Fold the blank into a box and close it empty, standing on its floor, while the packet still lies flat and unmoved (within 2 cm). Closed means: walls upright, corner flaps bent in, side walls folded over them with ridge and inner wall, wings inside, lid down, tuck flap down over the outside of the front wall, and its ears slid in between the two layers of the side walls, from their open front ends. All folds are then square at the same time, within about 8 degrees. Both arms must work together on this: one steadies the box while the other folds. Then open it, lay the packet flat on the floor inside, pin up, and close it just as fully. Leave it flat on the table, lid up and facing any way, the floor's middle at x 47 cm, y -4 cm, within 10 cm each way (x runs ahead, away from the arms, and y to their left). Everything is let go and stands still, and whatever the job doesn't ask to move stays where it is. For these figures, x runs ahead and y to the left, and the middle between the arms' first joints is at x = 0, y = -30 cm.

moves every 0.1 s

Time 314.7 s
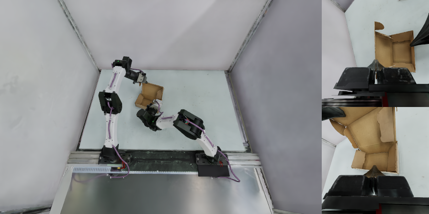C560 R479730395508528596587545480000 L476706423584555498468545417001

R502505499498499497500 L505512518509500497500
R502505499498499497500 L505512515508500497500
R502505499498499497500 L503508510505500498500
R502505499498499497500 L501507506504500498500
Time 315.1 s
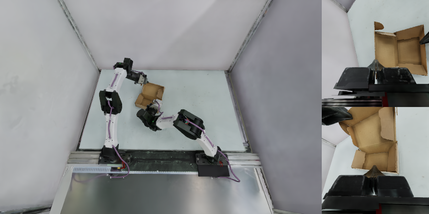C560 R479730395508528596587545480000 L477710427585553501469550419001

R502505499498499497500 L500507502
R502505499498499497500 L501509502
R502505499498499497500 L500506501
R502505499498499497500 L500507500499499500500
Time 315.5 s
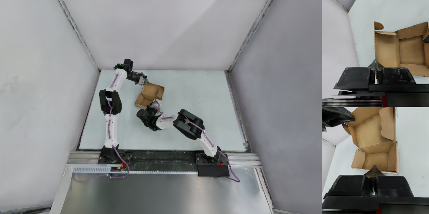C560 R479730395508528596587545480000 L477712428585552502469553421001

R502505499498499497500 L500508499
R501505499498499497500 L500510498
R502505499498499497500 L499510497
R502505499498499497500 L499510496496499500500
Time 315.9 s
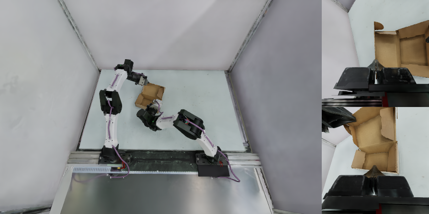C560 R479730395508528596587545480000 L478713428585552502469554421001

R502505499498499497500 L499507496496499500500
R502505499498499497500 L499505496496499500500
R502505499498499497500 L499505496497499500500
R502505499498499497500 L499505496497499500500
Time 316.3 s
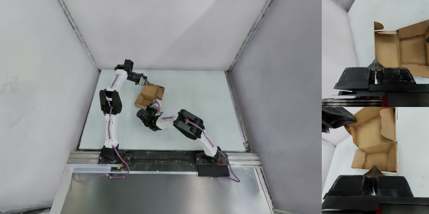C560 R479730395508528596587545480000 L478713428585552502469554421001

R502505499498499497500 L499505496496499500500
R502505499498499497500 L499504496497499500500
R502505499498499497500 L499502496497499500500
R502505499498499497500 L499502496
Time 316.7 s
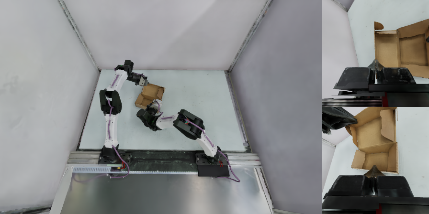C560 R479730395508528596587545480000 L478714428585552502469553421001

R502505499498499497500 L499501496497500500500
R502505499498499497500 L499500496
R502505499498499497500 L500499498
R501505499498499497500 L500498500
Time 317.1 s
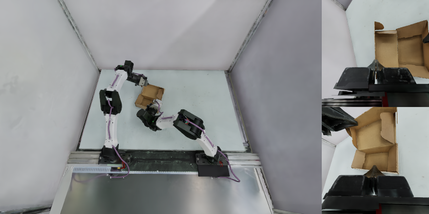C560 R479730395508528596587545480000 L477715427585553501469551419001

R502505499498499497500 L501497501
R502505499498499497500 L501497501
R502505499498499497500 L501498501
R502505499498499497500
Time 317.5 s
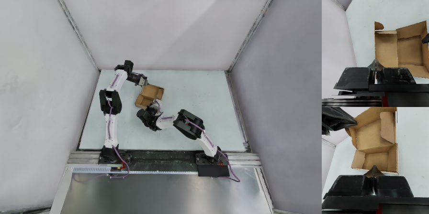C560 R479730395508528596587545480000 L477715427585553501469550419001

R502505499498499497500 L501500502
R502505499498499497500 L501500502
R502505499498499497500 L502501502
R502505499498499497500 L501501502
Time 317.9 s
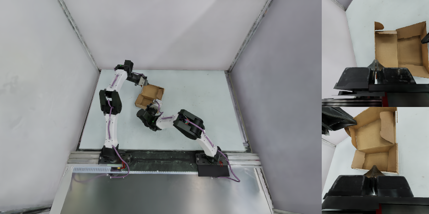C560 R479730395508528596587545480000 L477714427585553501469550419001

R502505499498499497500 L502501502
R502505499498499497500 L501501502
R502505499498499497500 L501501502
R502505499498499497500 L501501502
R502505499498499497500 L501501502
R511510491491498490500 L502501501
R520515483484497482500 L501501502
R533502477471498476540 L501502502
R546489473460499472540 L501503502
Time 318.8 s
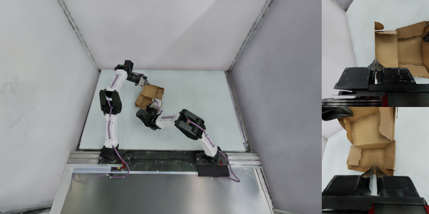C560 R481733392509540591593530478022 L477714427585552500469550419001

R548481482460503475540 L501504501
R547469494464508482540 L499506501
R536464510472511490538 L498506501
R527471517477511493524 L496509502501499503499
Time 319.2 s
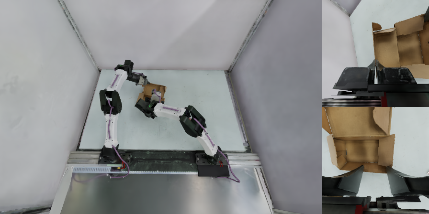C560 R488729391519567572595505469077 L479712427588547500471553420002

R527486518484509495500 L493513501500498506499
R529490521491508498500 L493515500499498507499
R525483516498506501500 L492515499499498508499
R520478513501505500500 L491514499499498508499
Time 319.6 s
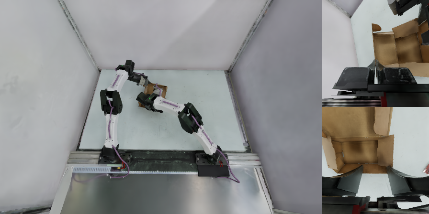C560 R490733393523576560594500465079 L481712427588547499471554421002

R518476512503504499500 L489514500499497507499
R517476512504504498500 L488511500498497507499
R517476512504504498500 L488510499498497507499
R518475512505504498500 L488508498498497507499
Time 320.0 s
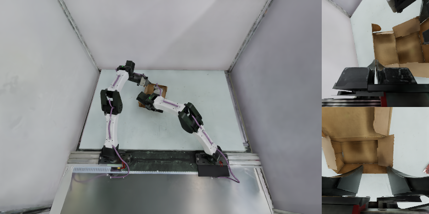C560 R491733393522577560594500465079 L481713427588547499471554421003

R517476512505504498500 L488508499498497507499
R516476512505504498500 L488508499498497507498
R516476512505504498500 L488508498498497507498
R508487506505504497500 L488508498498497507498
R501499500504504497500 L488508498498497507498
R500500500504504497500 L488508498498497507498
R494499503504503496500 L488507499498497507498
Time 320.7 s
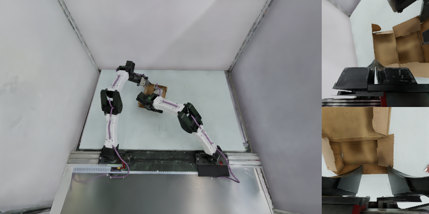C560 R490734393523578559593500464079 L481714427588548499470553421003

R490496506504502496500 L489505499499498506498
R492489508504502495500 L490503500499498505498
R495483508505502496500 L492500500500498503498
R499467508506502498500 L495498500
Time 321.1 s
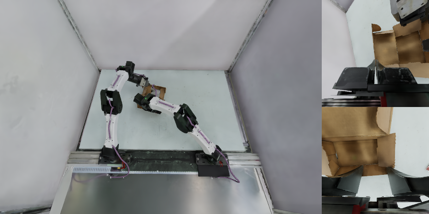C560 R488737392527579556593493464079 L479716426586552500469551419003

R501454508508503500500 L496497500
R500446509509503502500 L498495501
R499444508510502504500 L499493501
R500455508510502503500 L501492501
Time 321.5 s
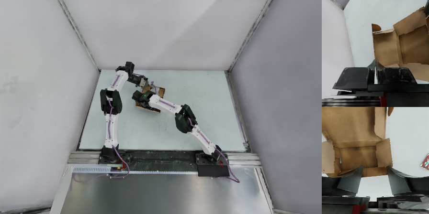C560 R487729392527578556593495464079 L478718426584554500469549418003

R501465508510502502500 L502491502503501498498
R501467508510502502500 L502491502503501498498
R501467508510502503500 L502492502
R501467509510502503500 L502493502
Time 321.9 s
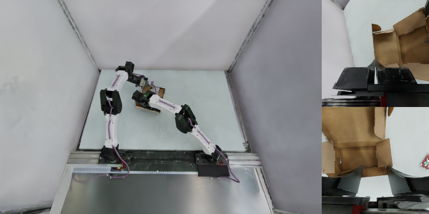C560 R487729392527578556593494464079 L478717426584554500469548418003

R501467509510502503500 L502494502
R501468509509502502500 L502495502
R501470508508502502500 L502496502
R500478507506501502500 L502498502
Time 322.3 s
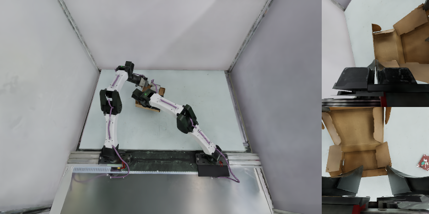C560 R487722393527575560592498462079 L478716426585553500469550419003

R499490504504501502500 L502498502
R498500501 L502498502
R497506500 L502498502
R492510500499499503500 L504499500
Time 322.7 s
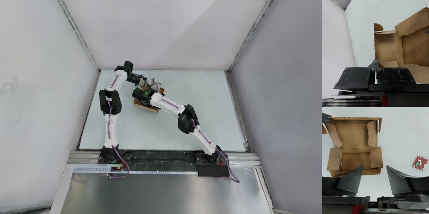C560 R490718394529573562592496461079 L477716427585553501469551420001

R491509500499499503500 L506499499
R490507501499499504500 L506499499
R490504501499499504500 L505499499
R492505500499499503500 L503499500
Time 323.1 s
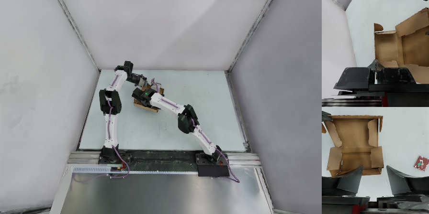C560 R489719394528573563592498461079 L477716427585553501469551420001

R494505499498499502500 L502500499
R496504499 L502501499
R498504499 L502502499
R498503499 L502502498
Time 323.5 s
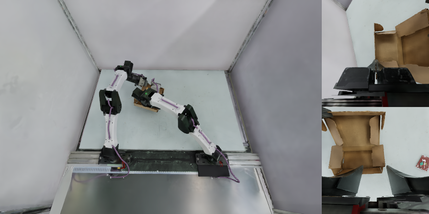C560 R488719394526574562592499462079 L477716427585553502469552420001

R499503500 L502502498
R500503500 L502502498
R502505500 L502501498
R502505499 L502502498
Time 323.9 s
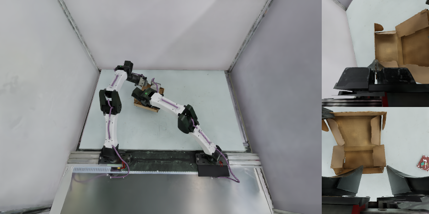C560 R487719394526574562592500462079 L477715427585553502470551420001

R502504499 L502502498
L501502499
L501502499
L501502499
L501502499
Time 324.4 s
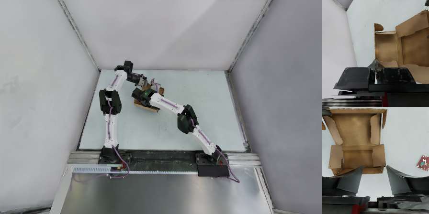C560 R487720394527574561592499462079 L477715427585552502470551420001

R496480497508500499474 L498497495498502498500
R492462493516500498474 L495492491497503495500
R477462480525498499460 L493489488498503496500
R461467465532495500472 L490489488499502497500
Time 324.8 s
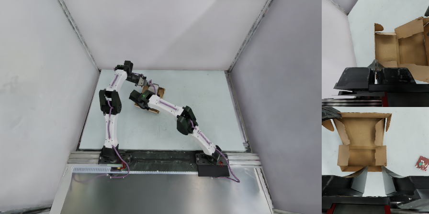C560 R484717390528567569593498464039 L478713425587549498469551420001

R455493455533492500480 L489491486
R454511456532492501500 L488489484
R468527477527495501500 L486488483
R478535497521499502500 L486488485
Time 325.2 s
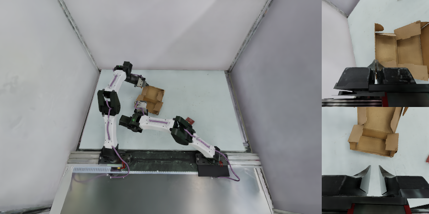C560 R470724372519549585598500479027 L477711421587549497469551420001

R493535516514503500500 L487492490
R504534522509504498500 L489496494500499500500
R507519518506504499500 L490498497
R507503514506503500500 L491500498
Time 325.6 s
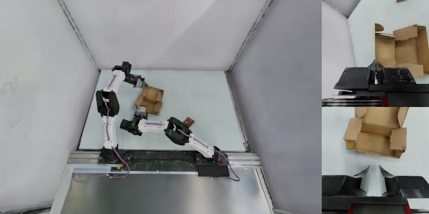C560 R469734375521545587597499477027 L476710419587549497469551420001

R504495510506502501500 L491500498
R503496506505501500500 L491500498
R504496505505501499500 L492499498
R505496504504501499500 L494499499
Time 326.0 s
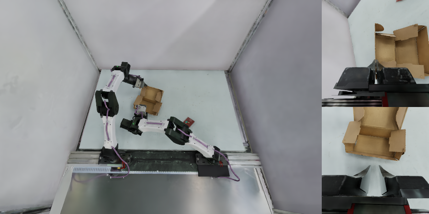C560 R469734377521543588597501477027 L475710419587549498470551420001

R505496504504501499500 L497498499
R503496503 L500498499
R501494503
R500494502
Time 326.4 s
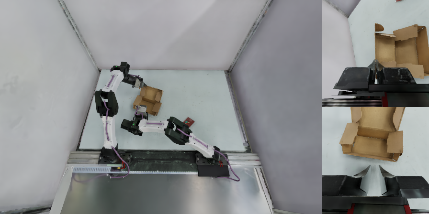C560 R470735377522540589597500476027 L474710419587549498470551420001

R500495501
R500496500
R500496500
R500496500
R500496500
R500496500
R499496500
R499496499
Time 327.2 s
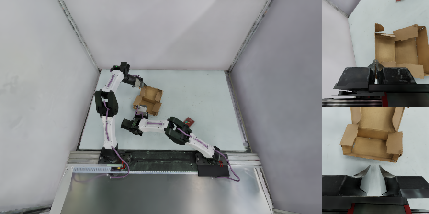C560 R470734378522540589597500476027 L474710419587549498470551420001

R499498499
hold
hold
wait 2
R499502510
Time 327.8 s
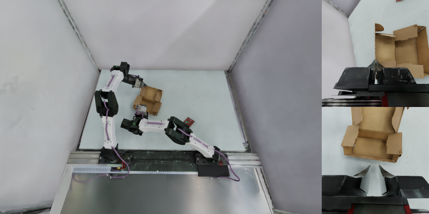C560 R470733378522540589597501476027 L474710419587549498470551420001

R499503518
R498503522499499501500
R499503522
R499505517
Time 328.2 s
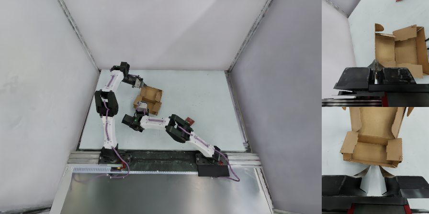C560 R472733384523539589597501475027 L474710419587549498470551420001

R499506512
R499504510
R498501509
R498499509499499502500
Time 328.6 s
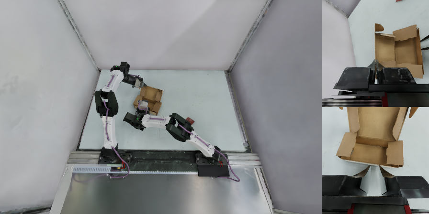C560 R473734387523539589597499475027 L474710419587549498470551420001

R498499508
R498500507
R499500506
R500501506
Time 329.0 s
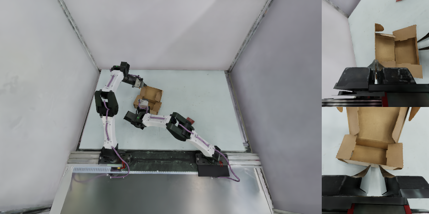C560 R473733389523539589597499475027 L474709419587549498470551420001

R499501505
R499501504
R499502504
R498502503
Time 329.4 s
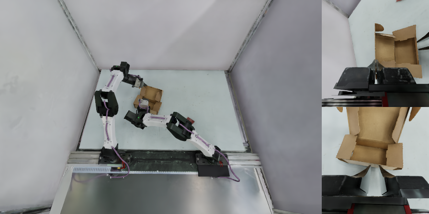C560 R474733389523539589597499476027 L474709419587549498470552420001

R498502503
R498502503
R499501503
R499501502
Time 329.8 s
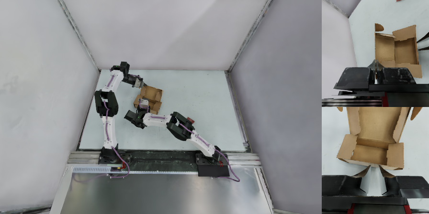C560 R473734390522540589597500476027 L474709419587549498470552420001

L499502499
L500502499
L500502499
L500502499
L499502499
L499502499
L500502499
L500502499
L500502499
L500502499
L500502499
L500502499
L499502499
L499502499
L500502499
L500502499
L500502499
L500502499
L500502499
R505503489497501497500 L500502499
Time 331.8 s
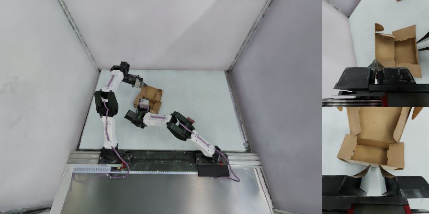C560 R473734390521540589597501476027 L474709419587549498470552420001

R510506479495502494500 L500502499
R512490469488502495508
R511472463483501498508
R519460476476503506520
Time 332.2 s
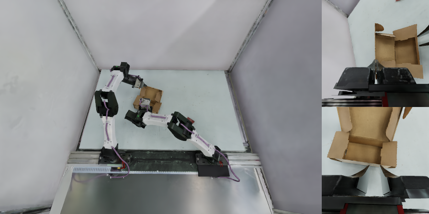C560 R477732385526548584596494473037 L474710419587549498469551420001

R531454489472505512515 L500498501
R544467509473509514510 L500497502
R553483528475512513500 L500497502
R544506525481510507500 L501497502
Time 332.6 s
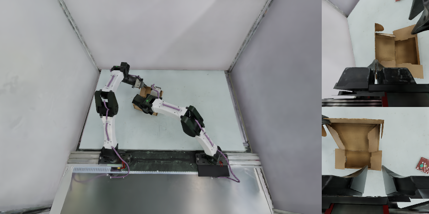C560 R492719393526567570593503462049 L474710418587549498469551419001

R528522512485505502500 L501497502
R508523496489499499500 L501497502
R494519485492495499500 L500497502
R492514487494495499500 L500497502
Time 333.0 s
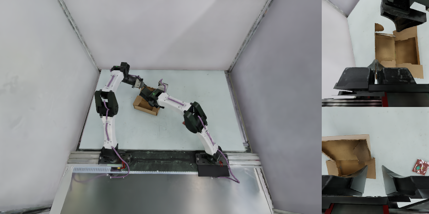C560 R499722396529572563590501457049 L474710418587549498469551419001

R493513488495496499500 L500497502
R492509490496496499500 L501497502
R492508490496497499500 L501497501
R493508491497497499500 L501497502
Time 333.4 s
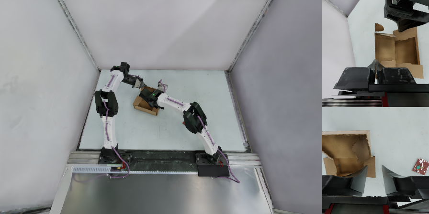C560 R497723395527573562591501459049 L474710418587549498469551419001

R495507494497498499500 L500497502
R499506497 L500498502
R502506499 L500499501
R502505501
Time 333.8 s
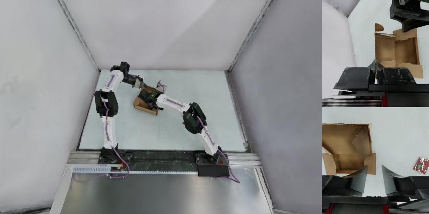C560 R496724393526574562592500461049 L474710419587549498469551420001

R502505501
R502503502
R501500502
R500497502
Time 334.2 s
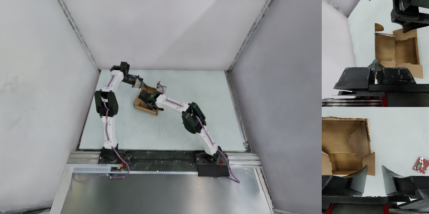C560 R496726393527575561592498461049 L474710419587549498469551420001

R499496502
R499496502
R499497502
R499498501
hold
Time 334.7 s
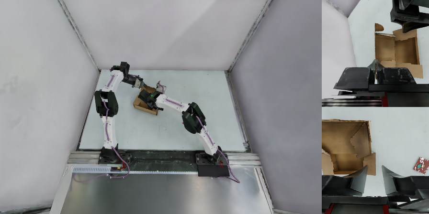C560 R496725393527575561592499461049 L474710419587549498469551420001

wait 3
R497508500501500501500
R494516500502500501500
R494517501
R497521500501501500493
R498523499500501499493
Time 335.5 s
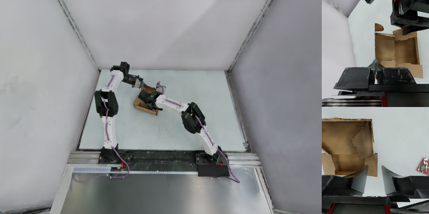C560 R495726394526574562592501461047 L474710419587549498469551420001

R499521498500501499495
R499521498500501499495
R499520498500501499495
R498518498
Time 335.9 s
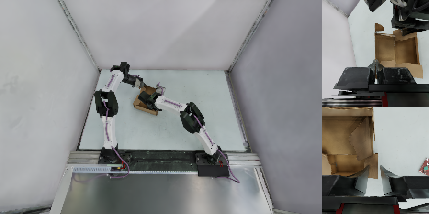C560 R495730395526574562592500461038 L474710419587549498469551420001

R499519497500501499492
R500520497500501499493
R500520496500500499495
R502519496
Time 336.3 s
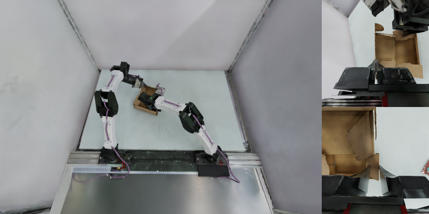C560 R494732395526574562592500461031 L474709419587549498469551420001

R502518496
R501514496
R501512496
R501511496
